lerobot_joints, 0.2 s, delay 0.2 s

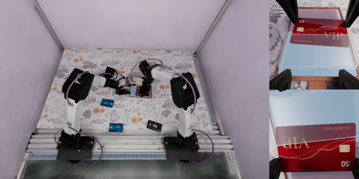R joints 29 121 86 -50 -10 -51, 350 -86 27, 0 19 -98, 98 -19 -3, 85. L joints -22 129 69 0 56 54, 365 8 15, -4 -88 -47, -100 4 0, 58. Camera -110 4 850, 49 -4 -87, 0 -100 4
{"right_j1.pos": 28.8, "right_j2.pos": 120.7, "right_j3.pos": 85.8, "right_j4.pos": -49.8, "right_j5.pos": -9.6, "right_j6.pos": -50.6, "right_grip.pos": 91, "left_j1.pos": -22.1, "left_j2.pos": 128.6, "left_j3.pos": 69.5, "left_j4.pos": 0.3, "left_j5.pos": 56.5, "left_j6.pos": 54.0, "left_grip.pos": 62}

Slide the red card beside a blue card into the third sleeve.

{"right_j1.pos": 29.1, "right_j2.pos": 122.5, "right_j3.pos": 88.7, "right_j4.pos": -51.6, "right_j5.pos": -10.0, "right_j6.pos": -52.9, "right_grip.pos": 86, "left_j1.pos": -22.2, "left_j2.pos": 128.5, "left_j3.pos": 69.5, "left_j4.pos": -0.5, "left_j5.pos": 55.9, "left_j6.pos": 54.2, "left_grip.pos": 62}
